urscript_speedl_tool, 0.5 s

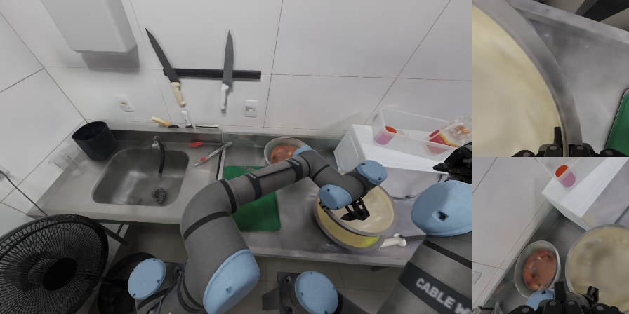R 472 319 247, 13 68 72, 54 56 -63, 0. L 396 730 335, -2 100 8, -97 -1 -23, 6. Camera 938, 0 76 65, 100 0 0

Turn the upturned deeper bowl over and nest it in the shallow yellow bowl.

speedl(in_tool([0.000, 0.000, 0.000, 0.00, 0.00, 0.00]), a=5) # right
rq_move(254) # right
speedl(in_tool([0.000, 0.000, 0.001, 0.01, 0.01, 0.00]), a=5) # left
rq_move(255) # left
